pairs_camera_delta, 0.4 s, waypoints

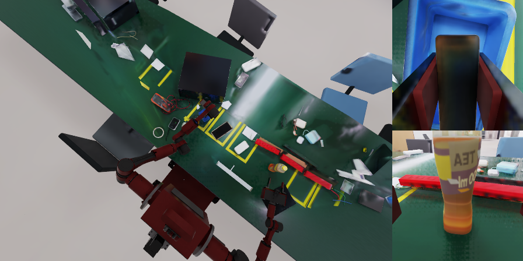R 584 374 1291, 31 -90 31, 95 31 -5, 92. L 113 -158 1437, 14 4 99, 70 70 -13, 24. Camera 1472, 0 -19 -98

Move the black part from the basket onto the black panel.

R: position x=+0 y=+0 z=+0 rotation rx=+0.0 ry=-0.1 rz=+0.0 grip=-1 | L: position x=+0 y=-3 z=-14 rotation rx=-0.4 ry=+0.1 rz=+0.2 grip=-24
